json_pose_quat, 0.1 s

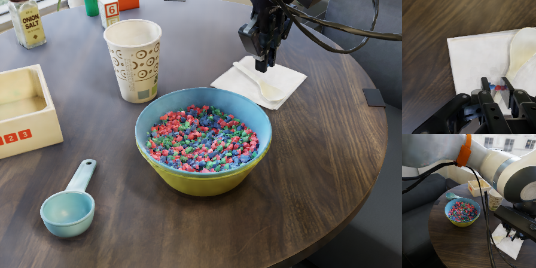R 663 -208 35, -1 -1 -100, -13 99 -1, 20. Camera 231 315 442, 57 -50 -65, -66 -75 0
{"arm": {"position": [0.663, -0.208, 0.035], "rotation": [0.004, 0.067, -0.998, 0.004], "gripper": 0.020}}

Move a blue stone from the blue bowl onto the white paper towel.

{"arm": {"position": [0.662, -0.212, 0.034], "rotation": [-0.001, 0.073, -0.997, 0.002], "gripper": 0.000}}
